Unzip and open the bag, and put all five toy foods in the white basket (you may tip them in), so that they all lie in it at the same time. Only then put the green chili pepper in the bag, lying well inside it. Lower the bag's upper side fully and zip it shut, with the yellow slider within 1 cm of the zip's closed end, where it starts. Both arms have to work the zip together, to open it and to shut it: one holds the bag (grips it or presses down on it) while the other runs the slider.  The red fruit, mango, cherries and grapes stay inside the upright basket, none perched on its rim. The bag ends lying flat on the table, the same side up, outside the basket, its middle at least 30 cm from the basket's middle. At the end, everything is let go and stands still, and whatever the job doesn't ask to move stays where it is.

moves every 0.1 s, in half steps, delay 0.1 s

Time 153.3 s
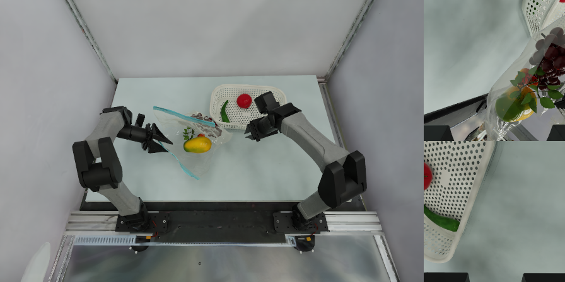C560 R527698372477591535538542418002 L456695360585553503543429556030

R428476372505412513500 L501494494508504507490
R452488408502438510500 L501494494507504505490
R476498444499462504500 L499496496505502503490
R494508471498480500500
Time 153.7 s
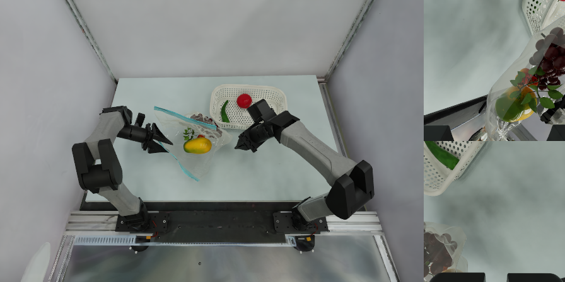C560 R518694359462588529560547435000 L456694359583555503545428553030

R498510480498486498500
R498510480496488499500
R498508482496490501500
R499508484496492501500
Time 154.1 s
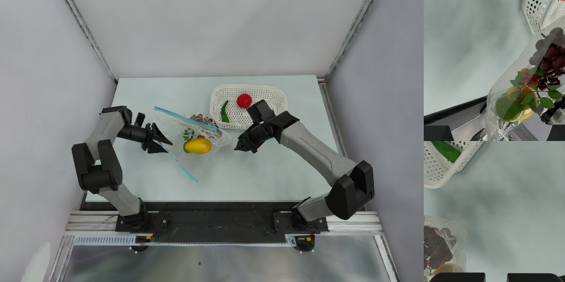C560 R517695358461588527562547437000 L456694359583555503546428553030

R500506490
R499500494
hold
hold
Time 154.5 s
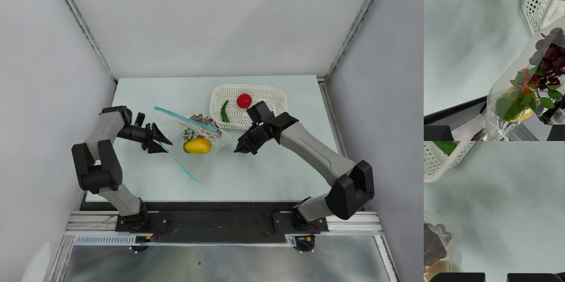C560 R517695356460588525564547439000 L456694359583555503546428553030

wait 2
R502504520498502502500 L511500512502500500490
R502508538497504505500 L523500524506500499490
R516510556501502506500 L536500537508498500490
R529510571507502505500 L542498546506494499490
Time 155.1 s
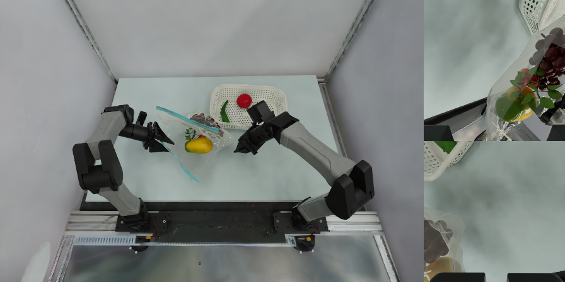C560 R518696358458588524563547438000 L459695362583556504548426547030

R542508583515498505500 L554492552506490499490
R549508588519494504500 L561490559508490500490
R559512598524492505500 L570488563511488504490
R567516602528492506500 L576488568514486507490
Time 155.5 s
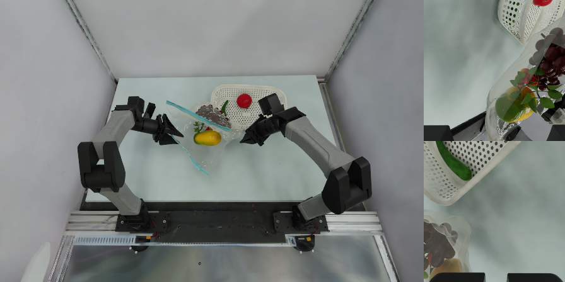C560 R524696369456584531561554442000 L467695370582556511548421539030

R572516609533490511500 L581486575517484511490
R578524608533488511500 L584486580517482515490
R580528610532486514500 L590486585520482516490
R580528610530486516500 L595494590522482518490
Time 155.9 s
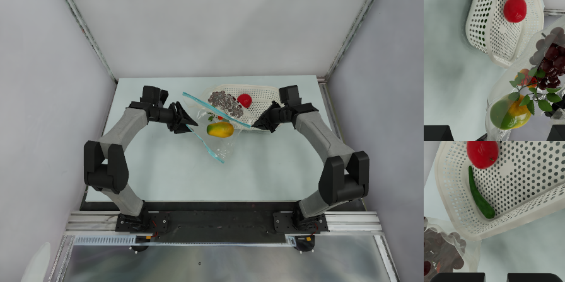C560 R536695388450572548557569456000 L481691382578558524553419525030

R581520612530486516500 L599494594522484516490
R577506615532486518500 L602488595524484515490
R577482621539484520500 L601472599530486516490
R575468621541484522500 L603462599534488515490
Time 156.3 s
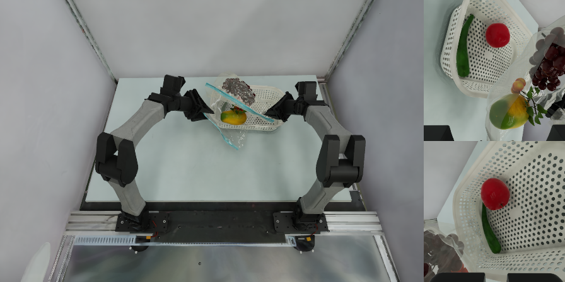C560 R552698409441556559551582473000 L498687398568561540562423513030

R573462615544484523500 L600458595538488516490
R569466606542486526500 L598462588539490520490
R563474597534484526500 L591466581540492524490
R558480590525484523500 L586468578542494526490
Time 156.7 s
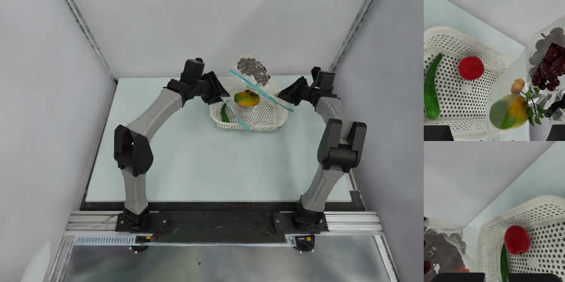C560 R566691428434532568543590499000 L513677412559558556570429499030

R548486584518484519500 L576476572545494527490
R543488579515486515500 L569480565547496527490
R531490571515488513500 L555496556543496530490
R526492566515490511500 L546504552541496528490
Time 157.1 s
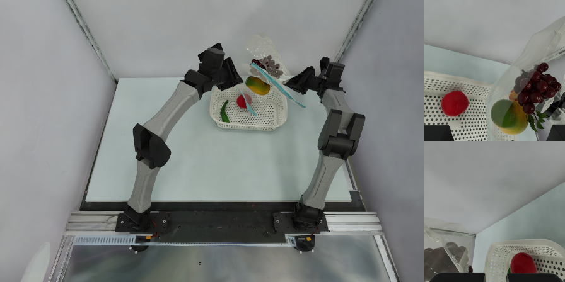C560 R573688441428520567537592512000 L524668422552547571578441482030

R520500557513494512500 L535514548539500529490
R517504552511500512500 L530522547537502529490
R516508546509506512500 L526526546537508529490
R517508541507510513500 L523530542539510529490
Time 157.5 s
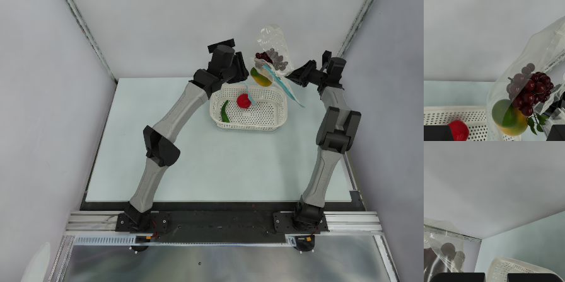C560 R575687449427510567534591523000 L528664427549536579584456468030

R513508534507510513500 L519534531539510531490
R512512528507512515500 L513548516536508533490
R506522519508508519500 L506548499532506536490
R499528513507504523500 L504536489536506535490
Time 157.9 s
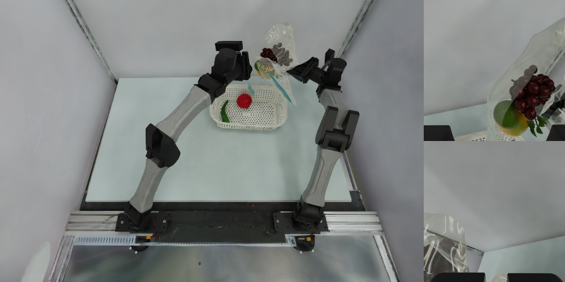C560 R577684453430498572534587536000 L532662432552521583585473454030

R496524511505500525500 L501532487536504537490
R497520513506500527500 L501532487536504535490
R490508510505500525500 L497522484536504535490
R485496507507500525500 L490514484536504533490
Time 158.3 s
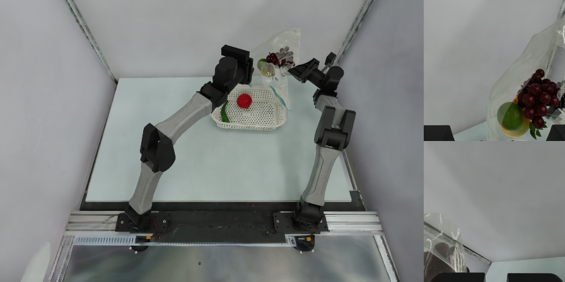C560 R576682453430482570527583548000 L533660430554507584584496446030

R478478505511500522500 L483502479538502533490
R476468503513498522500 L480494474539504531490
R474466503514494518500 L478494472539502531490
R474466503517490515500 L480496472541500528490
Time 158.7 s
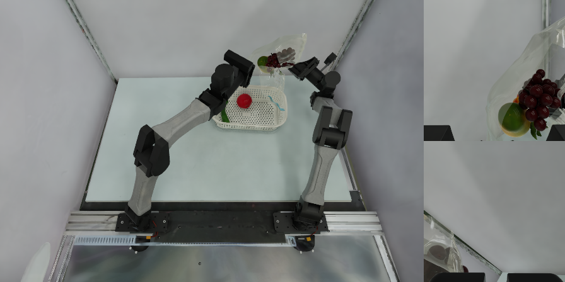C560 R573675452431471566523578558000 L532654426557495582582515445030

R477462507520490510500 L482500471540498526490
R481460508522490508500 L484504471542498524490
R485460505523490503500 L484508473541500522490
R486464503525490501500 L486516474541502522490
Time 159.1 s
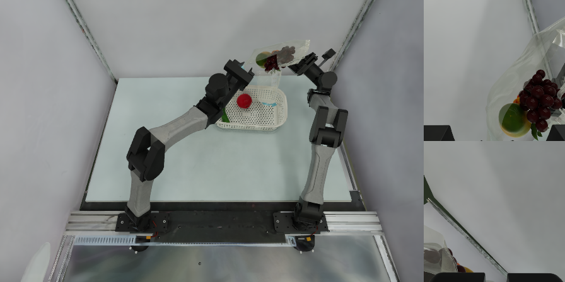C560 R569666451428459556518568572000 L529648421559477578579538452030

R490474500526492499500 L487526476541502522490
R491480498526494499500 L489534476539502522490
R494496501515496501500 L493538485524502517490
R499506504505498503500 L495538495509500514490
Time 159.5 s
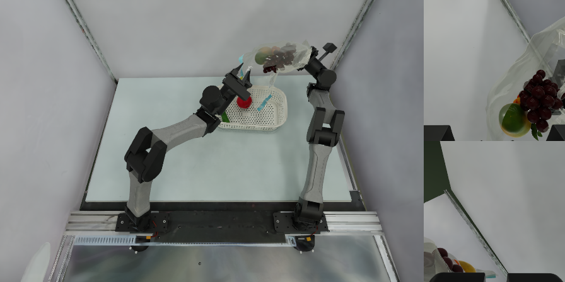C560 R567660450425454547517555582000 L528646416561462569576553462030

R501508506 L496538501500500510490
R503508505 L496540501497500507490
R503508505 L496540503495500505490
R504508507 L496540503493500506490
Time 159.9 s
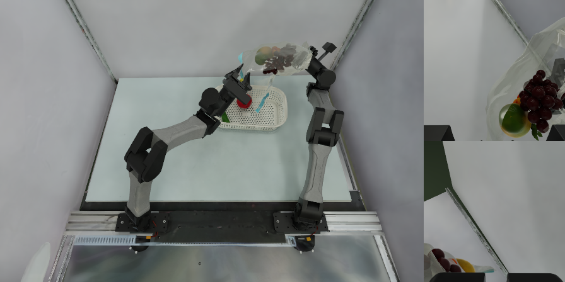C560 R566661450424454546517555582000 L527647416562462568574556463030

R504506507 L497536505493500506490
R505498505 L498528502495502503490
R507490503 L500520502
R506484501 L502512500
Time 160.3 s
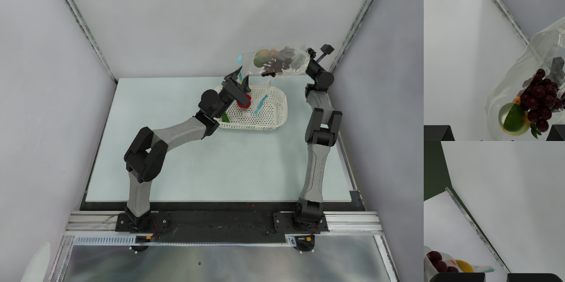C560 R566663451424454546515557581000 L527650416563464569574556463030

R506486501 L502510500
R506490501 L504510499
R506492501 L504508499
R504492501 L504506499
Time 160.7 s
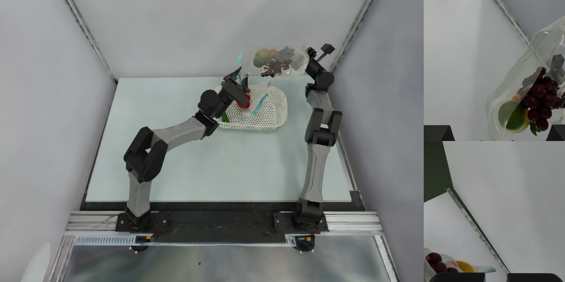C560 R566662451425453546515556582000 L526650416563464569574556462030

R504494501 L504506499
R502494500 L504506499
R502496500 L504504499
L504504499
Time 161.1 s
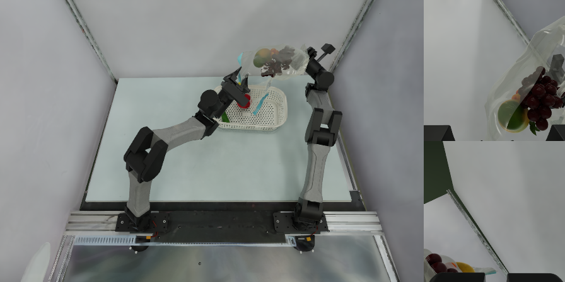C560 R566662451425452546515556582000 L526650416563464569574556462029

L504504499
L504504499
L504504499
L504504499
L504504499
L504502499
L504502499
L504502499
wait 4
R509496486502502491500 L507512492501504494490
R519494472505506485500 L509522484503508487490
R531492463506512478500 L513532483504512481490
R538486457511514473500 L516532488503510477490
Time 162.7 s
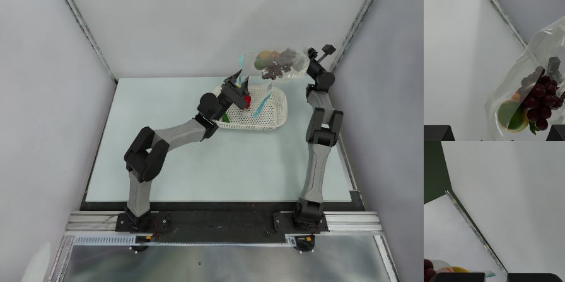C560 R569662450426454549518557580000 L528654414565461565574554458029

R540486459514514468500 L515530501501508473490
R537492464511514467500 L513532512498508472490
R535506472507512466500 L513538522493506469490
R532512477508512468500 L514538526492504471490
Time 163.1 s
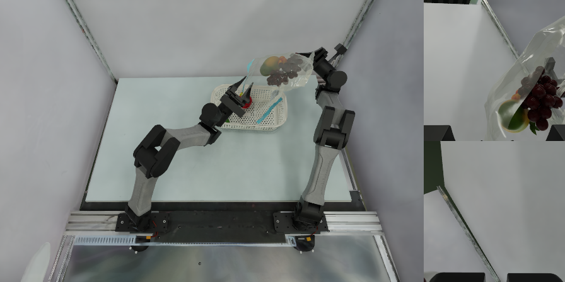C560 R576659446426461555532551580000 L532660412565451558576544452029

R526510478508510470500 L512526528492502473490
R518504480506506472500 L512512526492500473490
R512492481509504476500 L509502523495498475490
R510488480510502478500 L506496521495496477490
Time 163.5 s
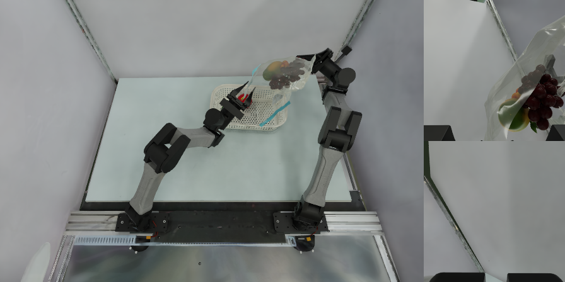C560 R581661446426468559541548577000 L535667414563448558577534446029

R506490478508500480500 L504492520495494478490
R504490479506500480500 L504492520495494478490
R504490479504500481500 L502492520497494478490
R502488479506498480500 L502492518497494478490
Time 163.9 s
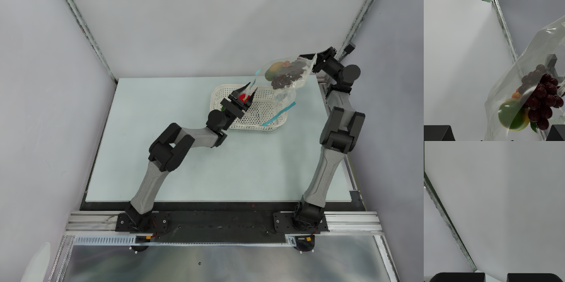C560 R584661447426472562546546576000 L537669416561446558578527444029

R499488478507498484500 L499488516498492482490
R495492477505496487500 L495484515501490485490
R493490477504494489500 L493480514501490487490
R491490475504494491500 L490478512504490489490
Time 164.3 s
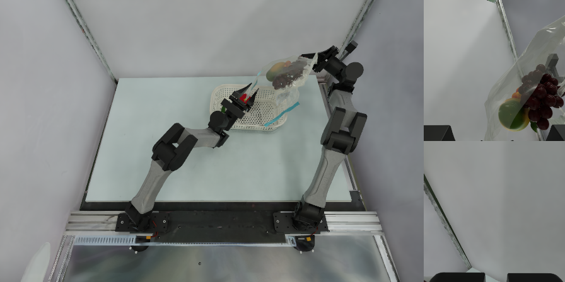C560 R585660447427473562549543576000 L538671416560445559578523442029

R491490475502494491500 L490478512504490489490
R489490476502494491500 L490478512504490489490
R490496480502494491500 L488478511502490489490
R491506486501494494500 L488480509502490491490
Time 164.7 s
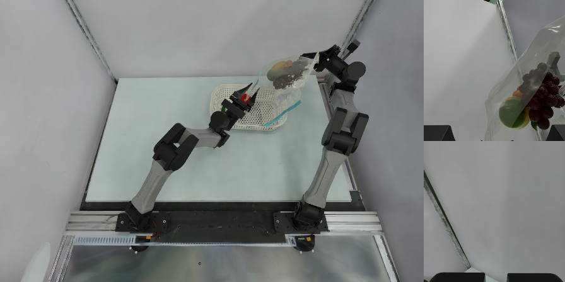C560 R586658445426473562550540577000 L539670416559444559579522442029

R491518494497494496500 L488482509503492493490
R494524499496496499500 L488482509503494495490
R495520503 L489482506503494495490
R495518503 L489480506503494495490
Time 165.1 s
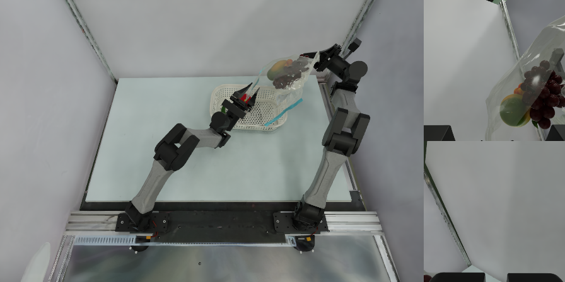C560 R585657444425474561550539578000 L539671417557444560580521443029

R495516503 L489480504503496495490
R494514501 L489480504504496497490
R496514501 L491482504
R496514503 L491482504
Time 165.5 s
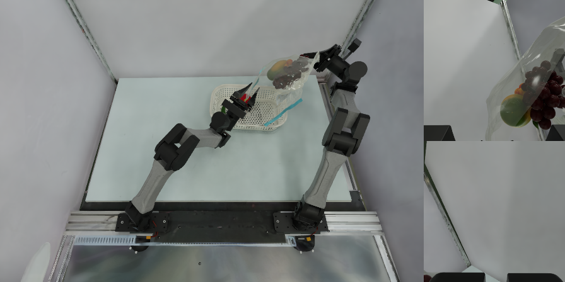C560 R585657444425474561550539578000 L539671417557444560580521444029

R494512501 L492482502
R496512501 L494486501
R496512501 L496486499
R496512501 L496488499
R496512501 L498488498
R496512501 L498488498
R496512501 L498490498
R496512501 L498490498
R496512501 L500490498
R496512501 L500490498
R496510501 L498490498
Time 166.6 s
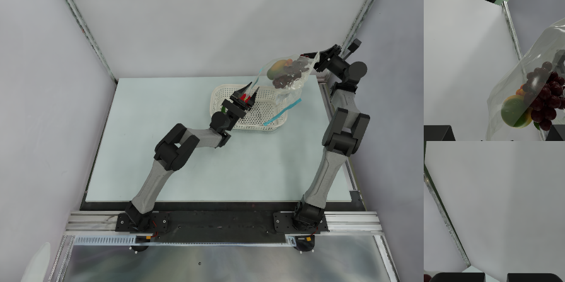C560 R585658444425474561550539577000 L539670417556443560581521445029

R496508501 L498490498
R496504499 L500492498
R496502499 L502492498
R496500499 L502492498
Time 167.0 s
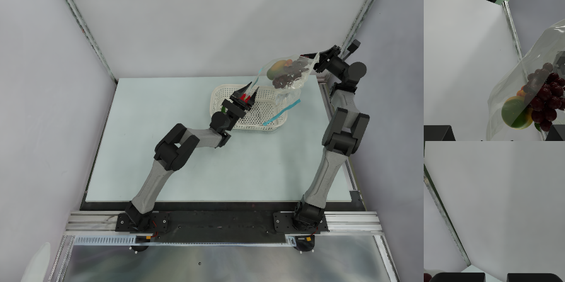C560 R585658444425474561550539577000 L538670417556443560581521445029

L500492498
L500492498
L502492498
L502492498
L500492498
L500492498
L502492498
R500510498498510498500 L495506513497512496490
R503520495495522497500 L490518531492524493490
R502516491496528493500 L490532541487532488490
R498476488511532483500 L495554544481538488490
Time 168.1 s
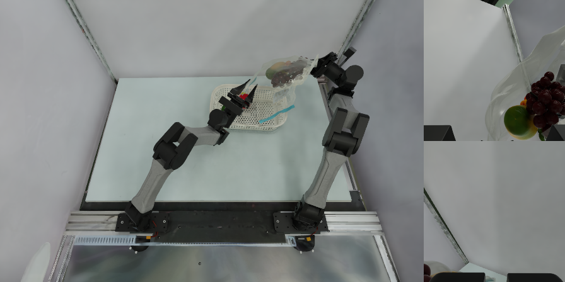C560 R584674443427483566550552569000 L535663421555438556580518442029

R508430500523538481500 L504604540470538492490
R535404509529542484500 L524640526466534505490
R553404518530540489500 L536654515468528511490
R555412519525536495500 L540646506473522516490
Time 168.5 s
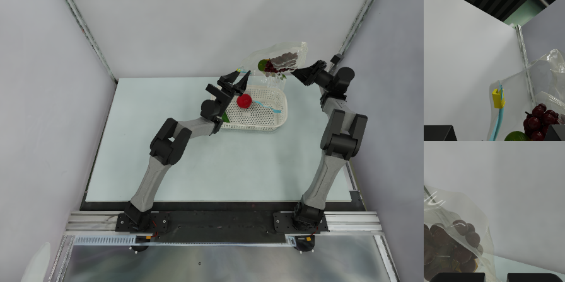C560 R578675441427488567555547569000 L529658427551433554577507436028

R553416519522534497500 L543642501475520518490
R553414519520534500500 L543640501477520519490
R553414519518534500500 L543640501477520519490
R545426519516536497500 L540644508472524514490
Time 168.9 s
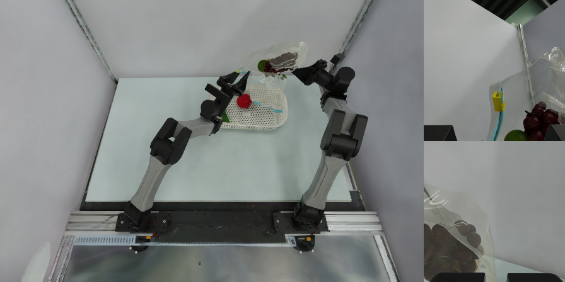C560 R579675441428488568557545568000 L529660427551434555576506435028

R536436517514532497500 L536628505474522514490
R523458520509526494500 L528606504475520505490
R513486524499522496500 L520578500478518501490
R511500530497522496500 L518570500480518500490
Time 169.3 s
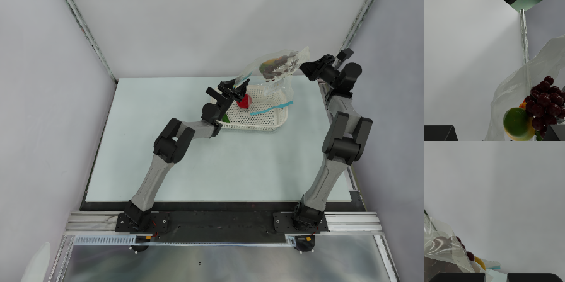C560 R583668441434488574564542564000 L531673430555440558572498431027

R508494529501520496500 L516566501482514500490
R504484528503520493500 L515558501479514498490
R502478528502520491500 L515554501479514496490
R502472528502520489500 L515550501478514494490
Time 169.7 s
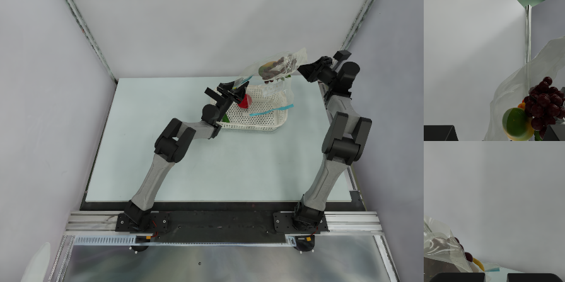C560 R583672443436494577567545559000 L530678431555442561569490428027

R498464529505518487500 L513548501478514492490
R498460527507516486500 L512544499480512494490
R499456525512514489500 L514536497485512497490
R503458522513512493500 L517532492490510500490
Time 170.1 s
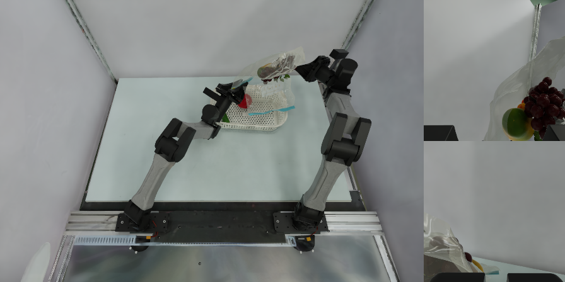C560 R582673444439500579571544555000 L529681433553445564566479428027

R505460522511512496500 L519530492493510504490
R506462521509512496500 L518530490495508505490
R506462519509512496500 L518530490497508505490
R506466517508512498500 L518528490497508507490
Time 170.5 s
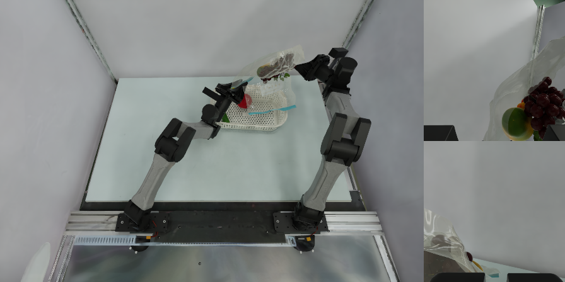C560 R581672445439500579572542555000 L529681433552445565565477428027

R509478512506510499500 L518526490497506507490
R510486508504508499500 L514516491499506506490
R509492504 L512508491501504504490
R504494499 L509506494
